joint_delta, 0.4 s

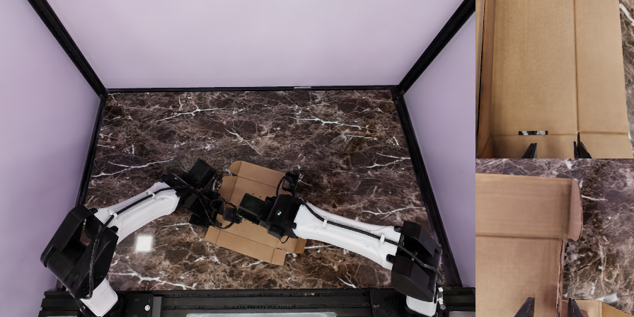R joints 67 122 96 -63 31 81, 264 -72 86, 46 -22 -86, -34 -94 5, 27. L joints -38 108 65 -37 28 68, 239 115 42, -16 -47 -87, -95 31 1, 26. Camera 40 58 908, 42 0 -91, -1 -100 -1

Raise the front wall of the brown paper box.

R518496543432500521501 L500500500500500500499
